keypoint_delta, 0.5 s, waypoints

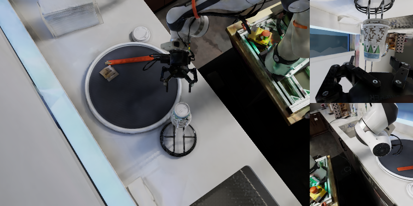R 92 1281 451, -4 18 -98, 100 3 -3, 85. Camera 1495, 0 95 30, 100 0 0

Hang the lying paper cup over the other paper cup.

R510488530512503497504497502
